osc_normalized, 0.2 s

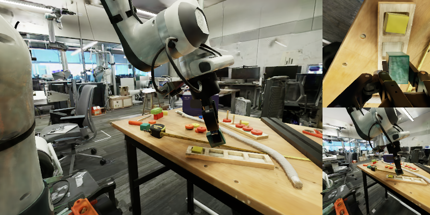R 434 -83 64, 14 -22 -97, 86 51 1, 28. Camera 55 -303 232, 63 75 -20, 76 -65 -2

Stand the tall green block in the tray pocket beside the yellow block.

[-0.002, 0.003, -0.021, 0.000, 0.000, 0.000, 1.00]
